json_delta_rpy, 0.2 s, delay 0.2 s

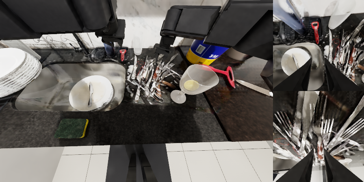R 597 -121 39, -23 10 -97, -40 -92 0, 27. L 581 108 155, 43 -4 -90, -9 -100 0, 36. Base. Camera 215 25 357, 50 -2 -87, -1 -100 1

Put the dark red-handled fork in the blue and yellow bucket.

{"right": {"position": {"x": -0.5, "y": 0.7, "z": -6.4}, "rotation": {"roll": 0.1, "pitch": 0.1, "yaw": 0.0}, "grip": 0.26}}
